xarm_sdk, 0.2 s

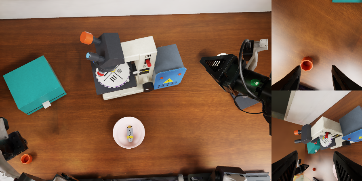R 292 -162 368, 65 66 -39, 2 -52 -85, 57. L 147 432 102, 23 5 -97, 49 -87 7, 49. Camera 24 44 888, 37 -3 -93, -4 -100 1
right.set_servo_cartesian([292.1, -162.4, 367.7, -114.5, -20.6, -35.6])
right.set_gripper_position(527)
left.set_servo_cartesian([146.7, 431.5, 101.8, 175.8, -12.8, 30.2])
left.set_gripper_position(455)

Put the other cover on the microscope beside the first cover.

right.set_servo_cartesian([292.1, -162.4, 367.7, -114.5, -20.5, -35.4])
right.set_gripper_position(534)
left.set_servo_cartesian([126.8, 436.6, 91.1, 178.8, -10.9, 29.1])
left.set_gripper_position(457)
